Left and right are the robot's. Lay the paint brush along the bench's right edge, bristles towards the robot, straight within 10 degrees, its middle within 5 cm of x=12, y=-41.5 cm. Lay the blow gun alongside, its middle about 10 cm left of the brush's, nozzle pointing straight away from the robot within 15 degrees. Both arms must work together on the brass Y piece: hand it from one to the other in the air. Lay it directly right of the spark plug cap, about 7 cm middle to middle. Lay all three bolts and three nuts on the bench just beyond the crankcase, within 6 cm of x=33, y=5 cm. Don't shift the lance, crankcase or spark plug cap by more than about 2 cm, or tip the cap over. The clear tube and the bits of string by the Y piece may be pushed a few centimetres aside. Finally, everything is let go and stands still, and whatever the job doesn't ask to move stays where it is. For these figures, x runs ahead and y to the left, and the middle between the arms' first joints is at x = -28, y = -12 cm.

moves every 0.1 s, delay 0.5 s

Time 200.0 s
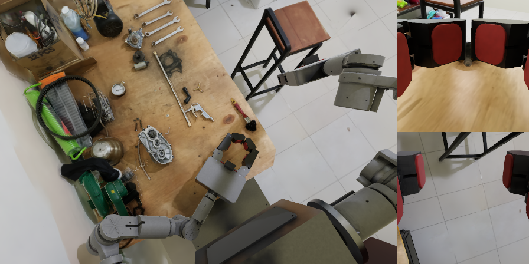C580 R597708347514592537594476525106e638579276 L551744289553525581583505444001e432684207

L499502502e499498501
L499506508498501502499e500488507
L497511517496503505499e501473513
L492516525494503507499e502461517
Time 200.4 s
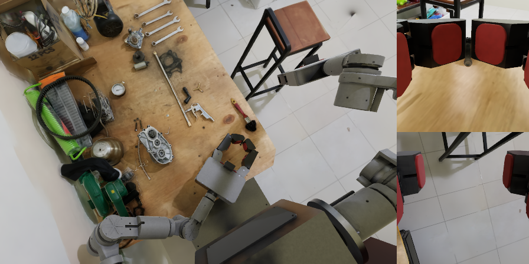C580 R597708347514592537594476525106e638579276 L551744289553526581583505444001e431684207

L485516532492502508499e506451519
L477512538490500508499e509442518
L469505543490498508499e513435514
L464495544490495507499e518432509
L460483544490493506499e521431502
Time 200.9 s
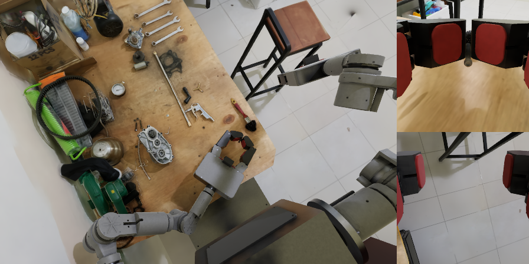C580 R597708347514592537594476525106e638579276 L549750296553534578581507442001e432674211

L460471541490491505499e523433496
L466463534491490503499e526438490
L473458528493490501499e527446487
L479456522495491500499e525455485
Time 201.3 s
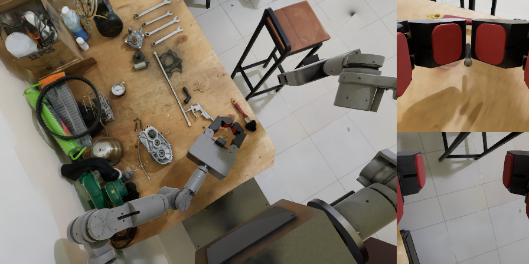C580 R597708347514592537594476525106e638579276 L536752313546551573582507444001e438648216

L486461514496492499499e521465485
L492470508497495499499e516475488
L497482504499497499499e509487493
L499494501e504495497
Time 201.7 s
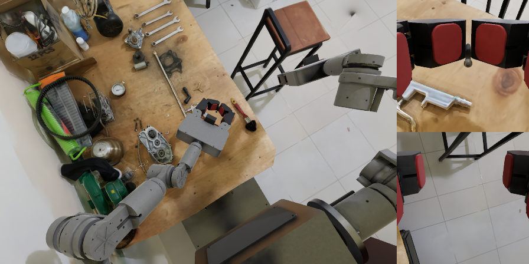C580 R597708347514592537594476525106e638579276 L521737329533562571589504455001e447623214

hold
hold
hold
hold
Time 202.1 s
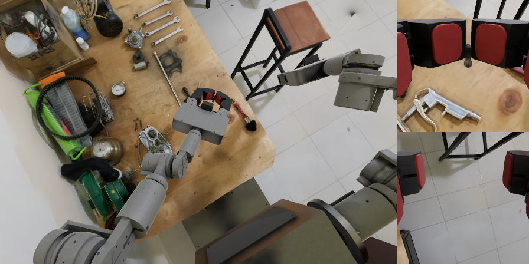C580 R597708347514592537594476525106e638579276 L517724334528564572593501463001e454611209

L493505500498499501499e500501500
L472518501495495502499e500503502
L445534500491491502499e498506504
L421543498487487503499e495509506
L406547491485483502499e497510507
L400546483484482501499e497511507
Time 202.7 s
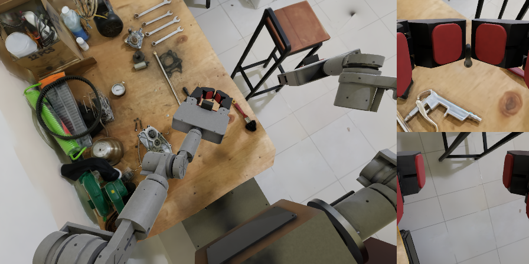C580 R597708347514592537594476525106e638579276 L516725333527566571593501464001e455611209

L400540477483481499499e496514508
L407531473484481497499e495515508
L417522470486482496499e493515508
L430512472489484495499e492514507
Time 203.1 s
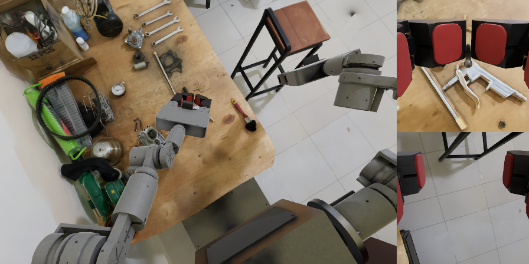C580 R597708347514592537594476525106e638579276 L484742332511578562598501482001e455614211

L442504475491487494499e493514507
L455497479493489494499e493513506
L468493483495492494499e493511504
L477492487497495495499e494509504
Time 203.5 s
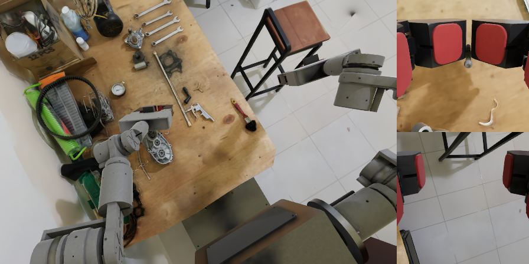C580 R597708347514592537594476525106e638579276 L443756321499590543599497510001e453620214

L486493491498496497499e496506502
L492496495499498498499e497504501
L498498499e498503501
hold
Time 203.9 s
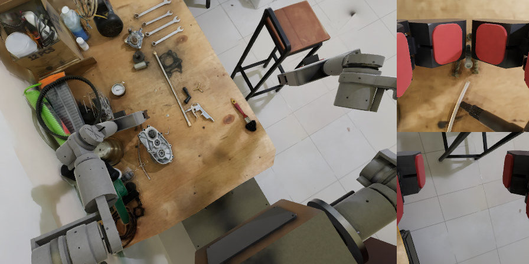C580 R597708347514592537594476525106e638579276 L421755312500594533596491528001e450625217

hold
hold
hold
L500504500
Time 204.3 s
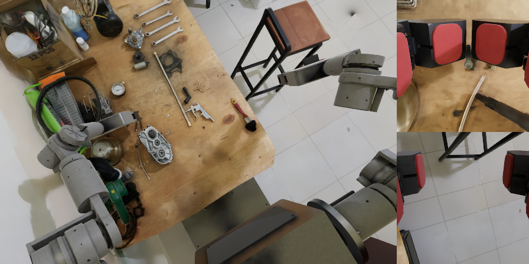C580 R597708347514592537594476525106e638579276 L417753309502595531594488531001e448627218

L500507500
L500507500
L500505500
L500502500500500500531
L500499500500500500531
L500498500500500500529
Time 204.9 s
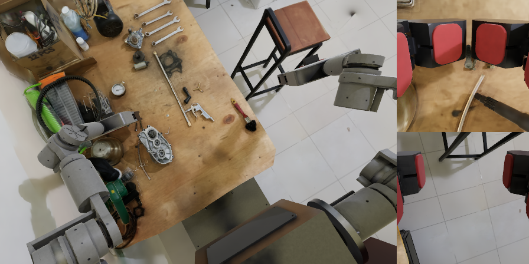C580 R597708347514592537594476525106e638579276 L418754309502595531594487531001e448627218

L500497500e494496498
L501495500e494495498
L501494501
L504486503500500500540
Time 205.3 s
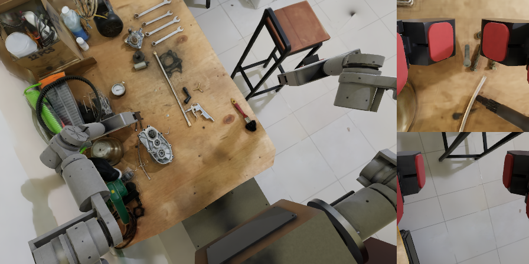C580 R597708347514592537594476525106e638579276 L418756309502595531594487531038e448628218

L507479504500500500540
L507471505500500500540
L507467504500500500535
L504480502500500501515
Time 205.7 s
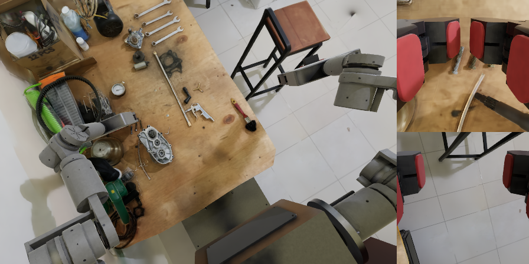C580 R597708347514592537594476525106e638579276 L418754309502595531594488531035e447626217

L501495500
hold
hold
hold
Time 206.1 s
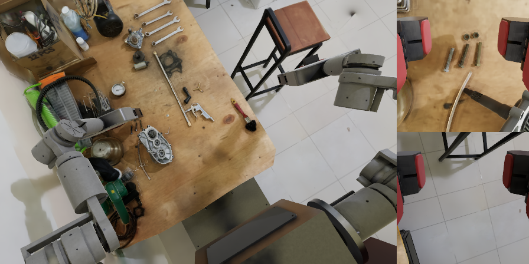C580 R597708347514592537594476525106e638579276 L421742311503595531594487531105e448623216

hold
L500500501e498500500
L500499502501500501500e499496498
L501497503502501502500e503489496
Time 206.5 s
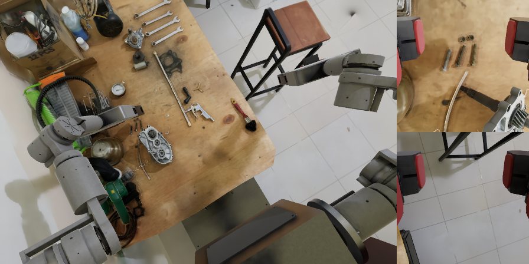C580 R597708347514592537594476525106e638579276 L422741311502595531594488531106e450621216

L504495505503502504500e505484493
L508495506504503505500e506479490
L514493506505505507500e508476487
L522490506506508508500e509473484
L530487506506512509500e509473482
L541483507507515510500e510472480
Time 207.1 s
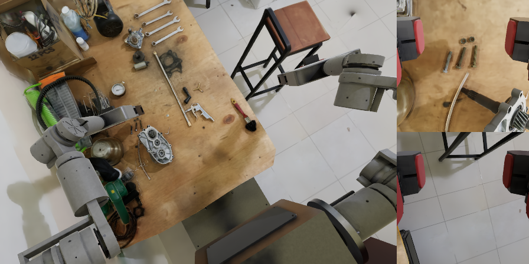C580 R597708347514592537594476525106e638579276 L422740312499594534595491529106e451617214

L552481505509518510500e511472477
L561476504510521510500e512472475
L571472502511522510500e511475475
L577471497512524509500e511477474
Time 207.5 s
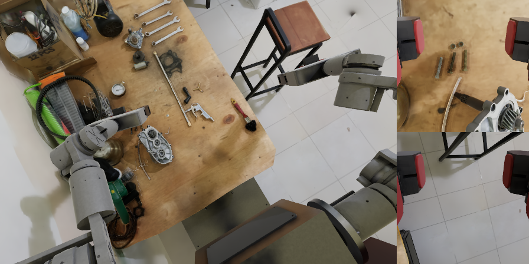C580 R597708347514592537594476525106e638579276 L432737314493591541598499518106e455607207

L580470492512525508500e510479475
L579472487511523507500e509483477
L575474483510521505500e507486480
L563478482509518503500e504489483
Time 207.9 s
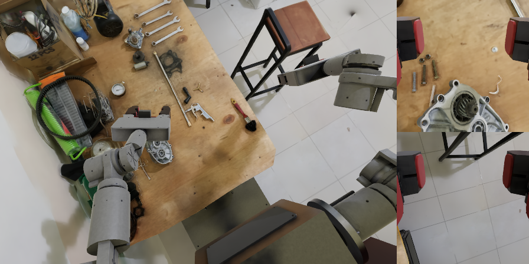C580 R597708347514592537594476525106e638579276 L457728316494583556598514489106e459596198

L548484484507514502500e503492488
L529490490504508502500e504496492
L511496496502503501500e502498497
L503497501
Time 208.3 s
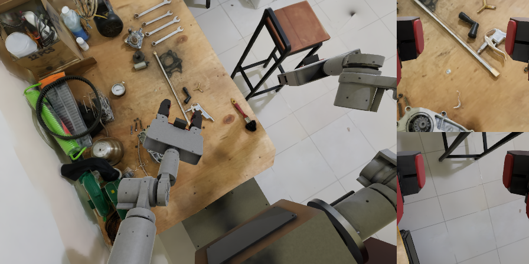C580 R597708347514592537594476525106e638579276 L491717310508573568587528460106e463588189

L502498501
L502498501
L502499500
L502499500
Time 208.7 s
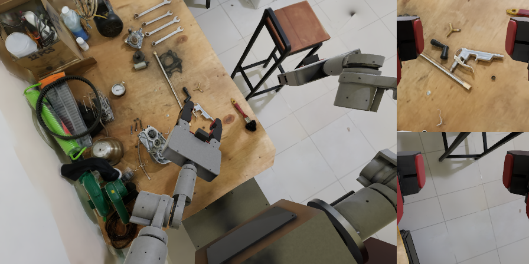C580 R597708347514592537594476525106e638579276 L504712305515569571580533451106e465585184

hold
L501500502e497501502
L501503505501500499500e495504507
L502505510502499497500e492508512
L503508514503500495500e490512518
L504511517504499494500e488516522
L504515519504499495500e487522526
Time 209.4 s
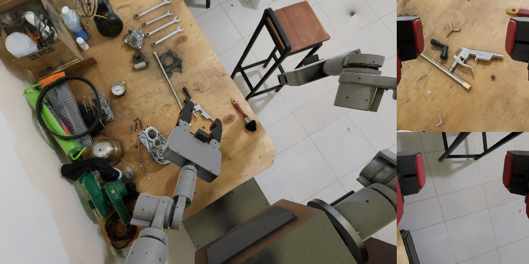C580 R597708347514592537594476525106e638579276 L504713305515569571580534451106e464586186

L502518520505498493500e485527529
L503521518506498493500e485533531
L503524516506497493500e485538531
L501526514506496492500e485543530
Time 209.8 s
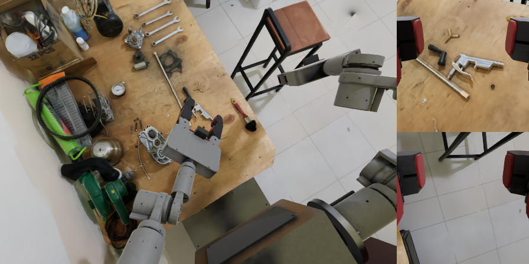C580 R597708347514592537594476525106e638579276 L505716311519564574583530453106e460591192

L500527510506496492500e486547527
L500529503506496492500e487551524
L500529498506495493500e489555521
L500529492506495493500e492557517
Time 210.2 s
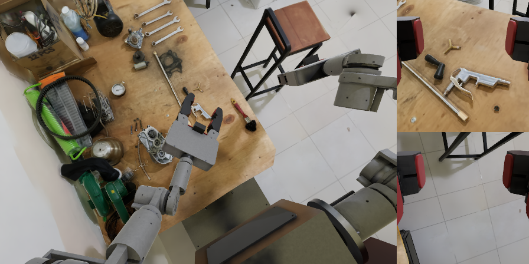C580 R597708347514592537594476525106e638579276 L506724319522556580587525458106e454605204

L500529486506495493500e495558512
L500526482506495494500e498558508
L500523478505494494500e500556503
L500520475505494494500e502553499
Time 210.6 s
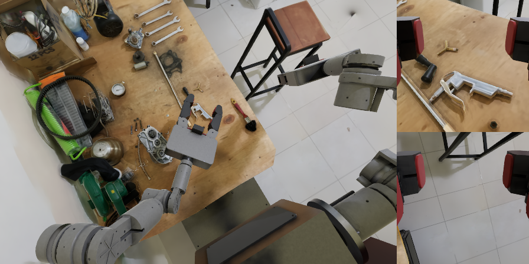C580 R597708347514592537594476525106e638579276 L506736322522545586592519466106e449626215

L499517473504495495500e503549496
L500514472504495496500e504543494
L500511473504495496500e506539492
L500508476503496496500e504532492
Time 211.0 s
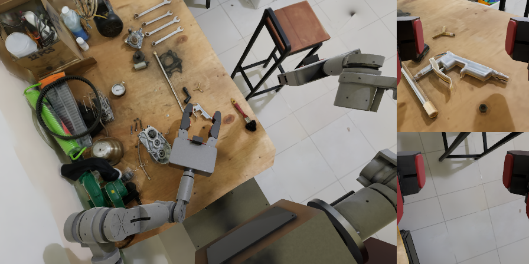C580 R597708347514592537594476525106e638579276 L505746315519535592596512475106e447649219

L501506480502497497500e503524493
L500503485e503516495
L500502491e501508497
L500500497e500503499
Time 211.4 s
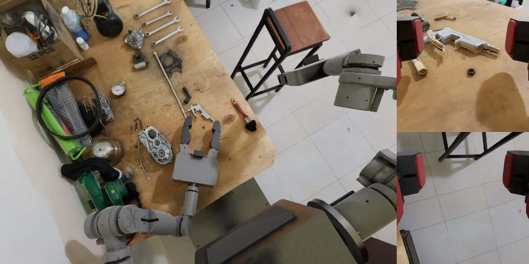C580 R597708347514592537594476525106e638579276 L505752304514528595598508484106e449668217

hold
hold
hold
hold
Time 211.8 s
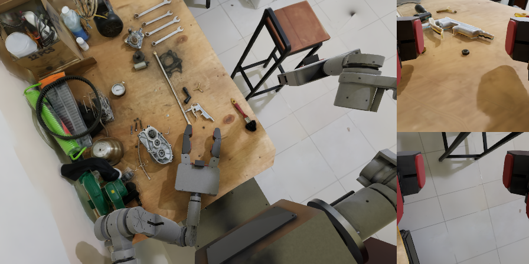C580 R597708347514592537594476525106e638579276 L505754297512526596599505486106e450677215

L500501500500499500460
L500502500500499500460
L500503499500500500478e486513493
L500502499500500500483e481516491
L500503499500500499512
L500503499
L500502499e489512493
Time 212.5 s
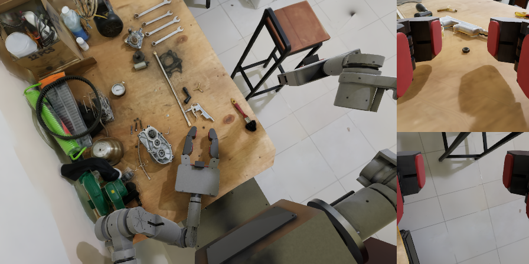C580 R597708347514592537594476525106e638579276 L505755297511526596599505487058e449678214

L500502500e487513491
L499503500500500500507
L500503500
L500503500
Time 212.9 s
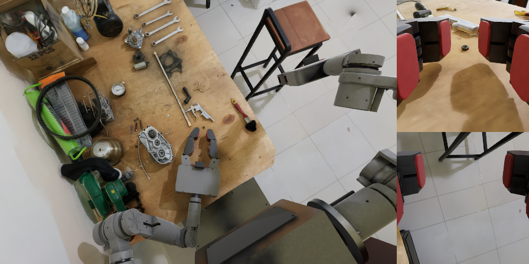C580 R597708347514592537594476525106e638579276 L506755296512525596599505486038e445682212

L500503500e493510493
L500502500e491511492
L500503499500499500505
L500503500
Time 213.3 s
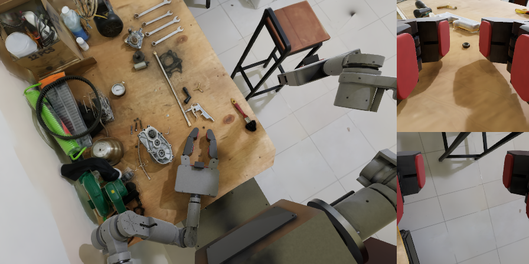C580 R597708347514592537594476525106e638579276 L505756297512525596599505486044e442686209

L500503500
L500502500e493505495
L500502500e492506494
L500503500499500500508
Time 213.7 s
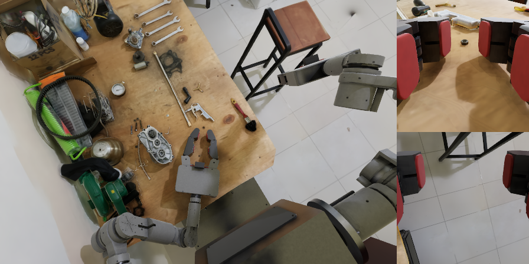C580 R597708347514592537594476525106e638579276 L505757296512525596599505487046e440688208

L500503500
L500503500
L500501501
L500501502500500500505e496505496
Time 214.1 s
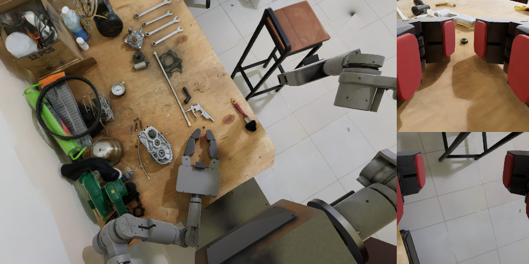C580 R597708347514592537594476525106e638579276 L506758296512525596599505487044e440690206

L500501502500500500505e495505495
L500500502
L500501502
L501501502
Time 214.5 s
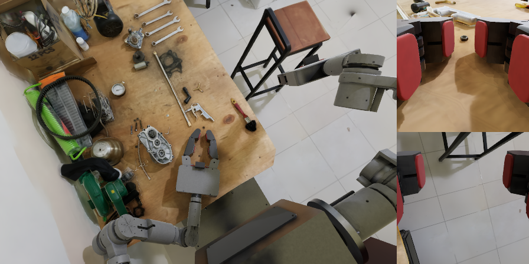C580 R597708347514592537594476525106e638579276 L506759296512526596599505487041e439691206

L500501502
L500500502
L500500503
L500500503e497505496
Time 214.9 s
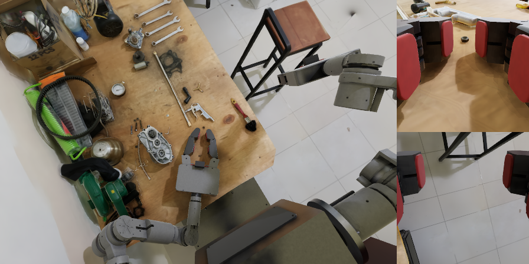C580 R597708347514592537594476525106e638579276 L505759297512526596599505486044e438692205

L500501502e496506495
L500501502
L500501502
L500501502
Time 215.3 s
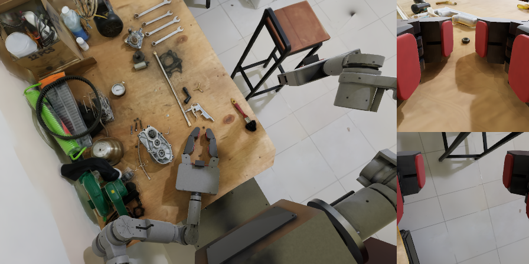C580 R597708347514592537594476525106e638579276 L505759298511526596599505487043e438692205

L500501502
L500501502
L500500502
L500501502500500500505
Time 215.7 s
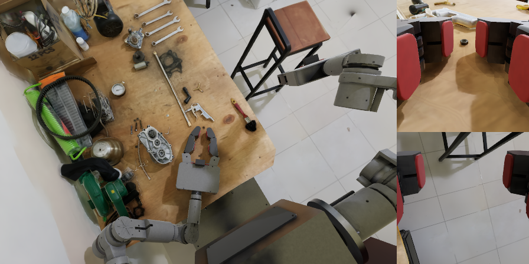C580 R597708347514592537594476525106e638579276 L506759299512526596599505486045e437692204

L500501503
L500501503
Le498505496
L500500502e497505496
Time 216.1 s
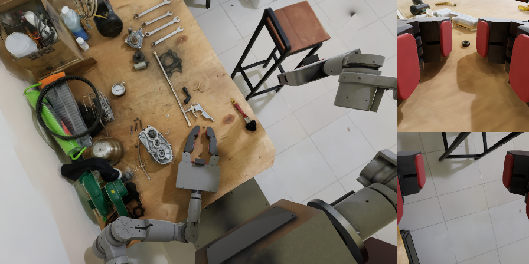C580 R597708347514592537594476525106e638579276 L505759300511526596599505487045e437692204

L500501502
L500501502
L500501502
L500501502
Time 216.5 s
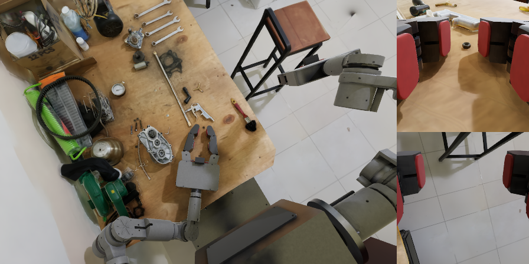C580 R597708347514592537594476525106e638579276 L506759301512525596599505486045e437692204

L500501503
L500500502
L500501501
L500502500
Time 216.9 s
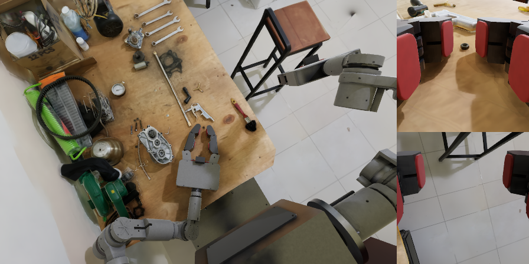C580 R597708347514592537594476525106e638579276 L506759302512525596599505486045e436693203

L500502500
L500502500e498505496
Le498505496
hold
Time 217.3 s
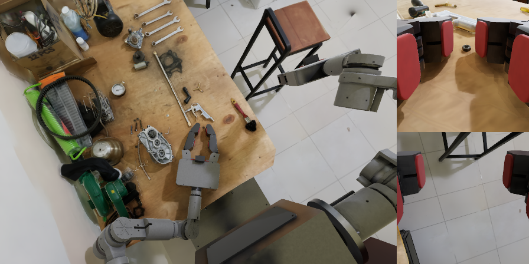C580 R597708347514592537594476525106e638579276 L506759303512525596599505487044e436693203

hold
hold
hold
hold
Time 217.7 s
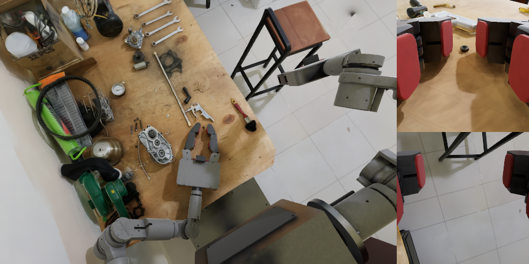C580 R597708347514592537594476525106e638579276 L507759303512525596599505486043e436694203

hold
hold
hold
hold
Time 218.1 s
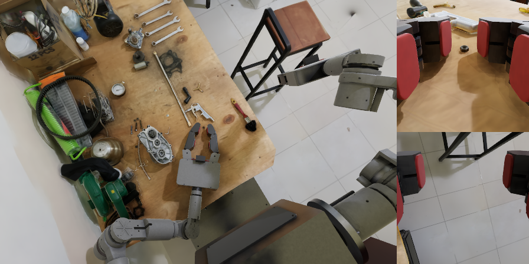C580 R597708347514592537594476525106e638579276 L506759303512525596599505487044e436694203

hold
hold
hold
hold
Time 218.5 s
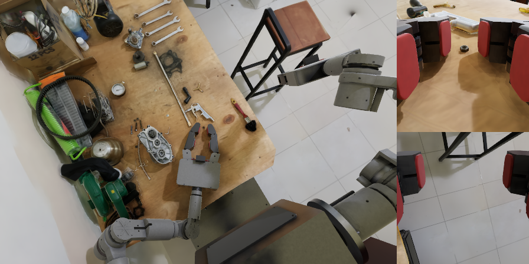C580 R597708347514592537594476525106e638579276 L506759303512525596599505487041e436694203

hold
L500500501500500500493
L500500502500500500495
L500500502
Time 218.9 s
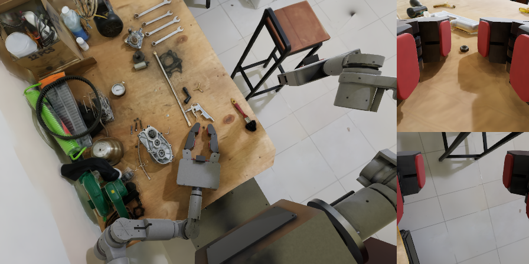C580 R597708347514592537594476525106e638579276 L506759303512525596599505487042e436694203

hold
L499501501500500500493
L499501501500500500493
L500500500500500500493
L500500500500500500493
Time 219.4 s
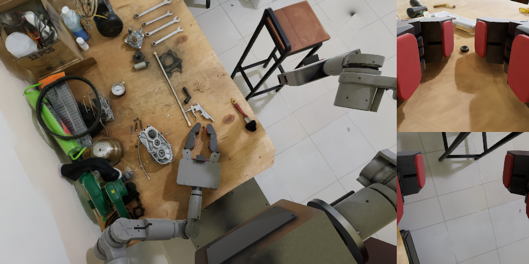C580 R597708347514592537594476525106e638579276 L506759304512525596599505487036e436694203

L500500500500500500493
L500501500500500500493
L500501500500500500505
hold
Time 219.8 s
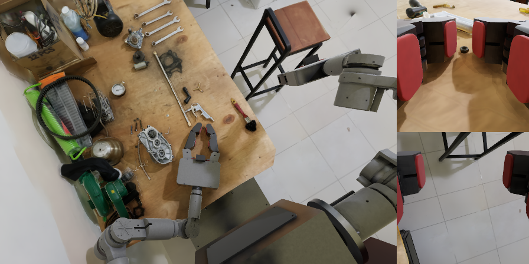C580 R597708347514592537594476525106e638579276 L506759304512525596599505487019e436694203

L500501500e498504496
Le498504496
L500501500500500500496
hold
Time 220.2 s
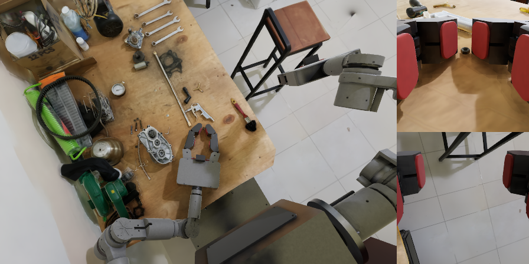C580 R597708347514592537594476525106e638579276 L506759304512525596599505486012e436694202

L500501500
L500501500500500500507
hold
hold
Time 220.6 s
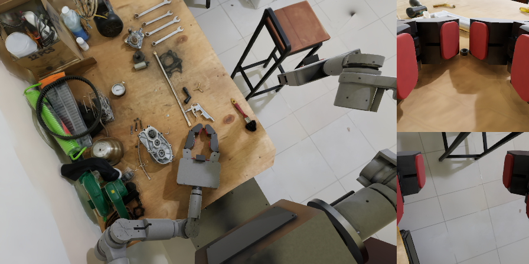C580 R597708347514592537594476525106e638579276 L506759304512525596599505487002e436695202

hold
hold
hold
hold
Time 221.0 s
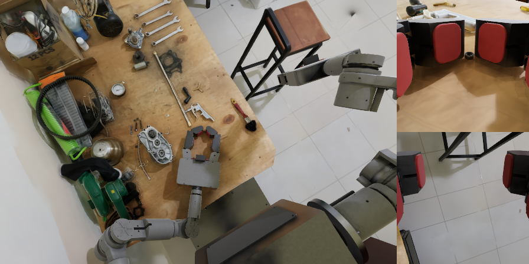C580 R597708347514592537594476525106e638579276 L506760304512525596599505487002e436695202

L500500500500500500514
L500499500500500500505
hold
L499500500500500500505
L500499500500500500516
L500498500500500500512
L500498499500500500525
L500499499500500500529
L499499499
